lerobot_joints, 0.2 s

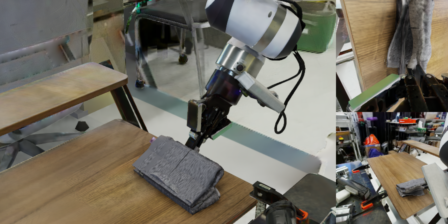R joints -56 48 30 -107 17 132 -39, 550 -154 64, 8 63 -78, 8 77 63, 9. Camera -50 534 630, 62 -63 -47, -72 -70 0
{"j1.pos": -56.2, "j2.pos": 48.1, "j3.pos": 30.0, "j4.pos": -106.7, "j5.pos": 17.3, "j6.pos": 132.2, "j7.pos": -39.3, "grip.pos": 10}

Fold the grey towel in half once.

{"j1.pos": -54.6, "j2.pos": 49.6, "j3.pos": 28.8, "j4.pos": -104.1, "j5.pos": 16.5, "j6.pos": 131.7, "j7.pos": -38.0, "grip.pos": 0}
